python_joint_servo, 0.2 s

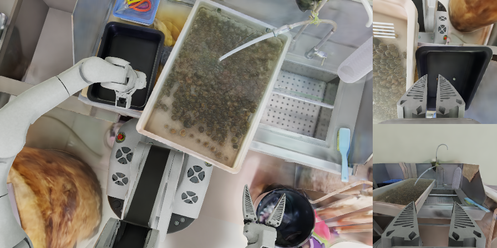R joints -154 -3 49 -152 40 -23 21, 335 -410 254, 92 3 -38, 2 -100 -2, 119. L joints -16 27 118 -69 13 -41 -55, 605 125 167, 16 0 -99, -6 100 -1, 31. Camera 374 -127 1400, 10 3 -99, 25 -97 0
right.servo_j([-2.685, -0.054, 0.859, -2.657, 0.693, -0.410, 0.362])
right.gripper.move(0.119)
left.servo_j([-0.280, 0.468, 2.057, -1.206, 0.230, -0.723, -0.966])
left.gripper.move(0.031)

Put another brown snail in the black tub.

left.servo_j([-0.344, 0.444, 2.035, -1.308, 0.001, -0.581, -1.161])
left.gripper.move(0.022)
